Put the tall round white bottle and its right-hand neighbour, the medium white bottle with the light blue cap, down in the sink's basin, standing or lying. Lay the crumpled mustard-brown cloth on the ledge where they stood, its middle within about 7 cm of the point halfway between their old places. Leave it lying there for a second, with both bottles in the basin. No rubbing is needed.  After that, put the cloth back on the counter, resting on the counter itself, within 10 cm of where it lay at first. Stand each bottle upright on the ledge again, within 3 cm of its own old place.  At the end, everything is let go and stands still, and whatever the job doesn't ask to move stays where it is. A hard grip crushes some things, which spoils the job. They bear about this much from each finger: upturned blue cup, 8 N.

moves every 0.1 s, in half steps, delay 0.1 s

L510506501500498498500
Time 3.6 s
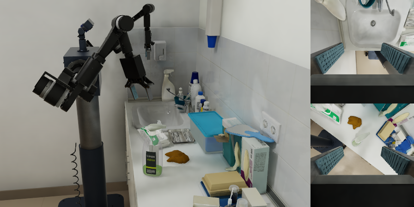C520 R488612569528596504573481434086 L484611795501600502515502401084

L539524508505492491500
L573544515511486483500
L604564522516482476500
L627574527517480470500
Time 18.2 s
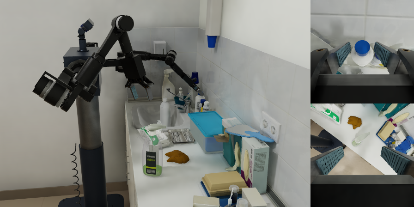C520 R488612569528596504573481434086 L583671778569571515521500402058

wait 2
L500500500500500500493
L500498500500500500493
L500500500500500500486
L500500500500500500486
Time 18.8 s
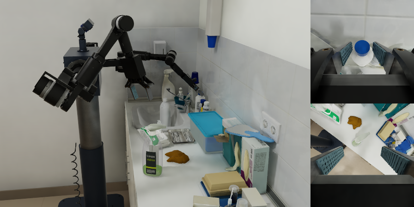C520 R488612569528596504573481434086 L583671778569571515521500402049

L500500500500500500486
L500500500500500500486
L500500500500500500486
L500500500500500500486
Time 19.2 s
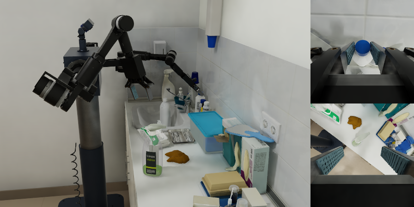C520 R488612569528596504573481434086 L583671778569571515521500402037

L500500500500500500493
L500500500500500500493
L500500500500500500493
hold
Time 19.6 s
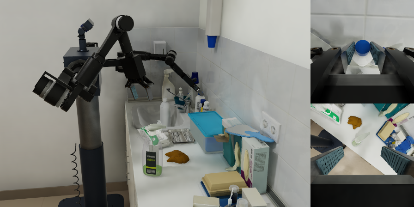C520 R488612569528596504573481434086 L583671778569571515521500402037

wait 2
L503468505500498498490
L508386511498496498490
L506300517499494496490
L492256513497494493490
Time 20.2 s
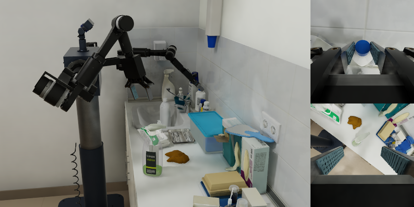C520 R488612569528596504573481434086 L584656779569571515522500403037

L477276503497496495490
L476346496497500495490
L488436498
L498488498
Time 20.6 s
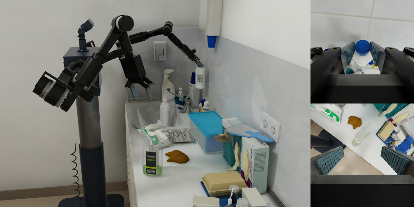C520 R488612569528596504573481434086 L580618780571568515523497403037

hold
hold
hold
L493506491500498502490
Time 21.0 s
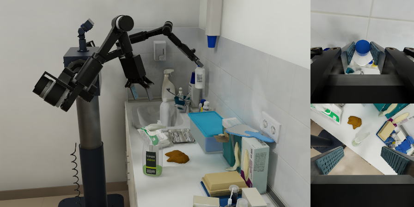C520 R488612569528596504573481434086 L580618780571569515524497403037

L471520461497496508490
L442538429494494513490
L414552402493492519490
L389562394497490522490
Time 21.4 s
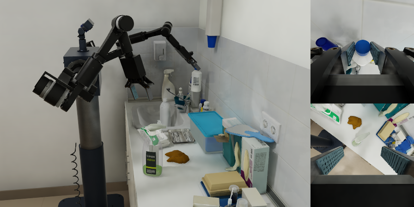C520 R488612569528596504573481434086 L571624770565574516528496404037

L366564397501486522490
L352562411503484523490
L347554430507482519490
L350544451512480516490
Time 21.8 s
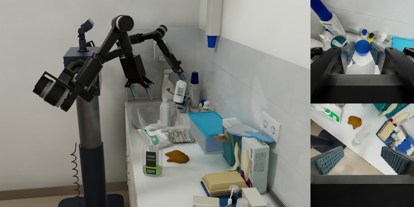C520 R488612569528596504573481434086 L542637750550584522540501408037

L363534469515482510490
L385524485515486506490
L414514495514488504490
L451506501508492501490
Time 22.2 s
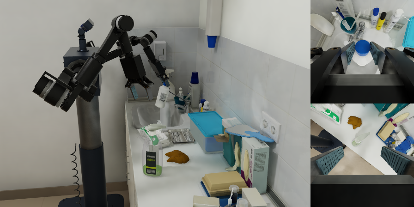C520 R488612569528596504573481434086 L515643744540584536551512415037

L482502499
hold
hold
hold
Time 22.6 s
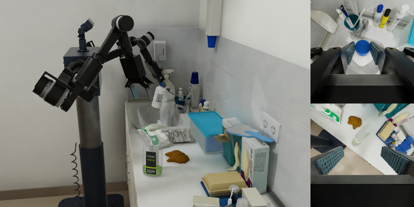C520 R488612569528596504573481434086 L511644744539583539553514416037

hold
L510512503498494500490
L531548511493480495490
L551598522489462492490
L555644535489450490490
L543676547494444489490
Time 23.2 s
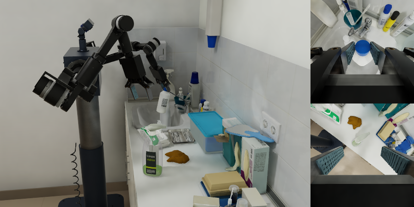C520 R488612569528596504573481434086 L519658748535584542570507429037

L522690558498444490490
L497682558503450492490
L480648550505464495490
L481592530505480497490
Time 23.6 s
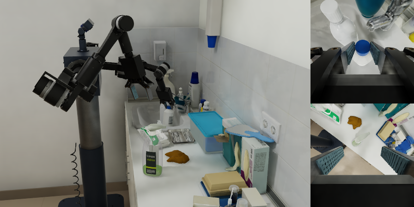C520 R488612569528596504573481434086 L522698761522582554593499464037

L492536513502492498490
L498508502
hold
hold
